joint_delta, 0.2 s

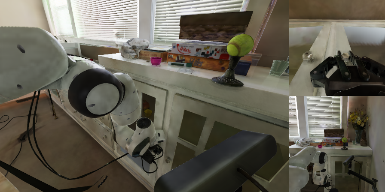R joints -22 76 2 -90 -7 189 -2, 633 -211 -549, 35 -8 -93, 23 97 0, 31. Camera 116 -371 136, 81 38 -46, 44 -90 3

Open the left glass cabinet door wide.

R512488491469511516512469
